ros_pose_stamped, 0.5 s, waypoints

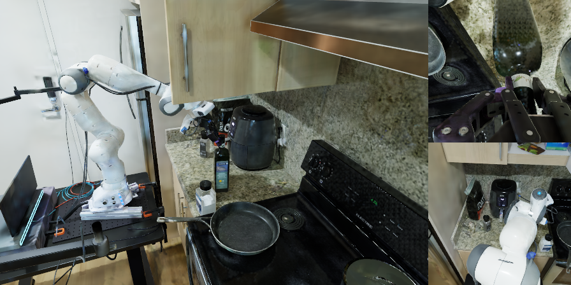R 491 -202 306, 47 -18 -87, 37 93 1, 29. Camera 75 -1266 920, 30 83 -47, 94 -35 0
pose: {position: {x: 0.4913, y: -0.2018, z: 0.3065}, orientation: {x: 0.185, y: 0.948, z: -0.046, w: 0.255}}
gripper: {position: 0.0293}

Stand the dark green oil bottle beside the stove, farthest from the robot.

pose: {position: {x: 0.6110, y: -0.2859, z: 0.3081}, orientation: {x: 0.210, y: 0.942, z: -0.054, w: 0.255}}
gripper: {position: 0.0004}
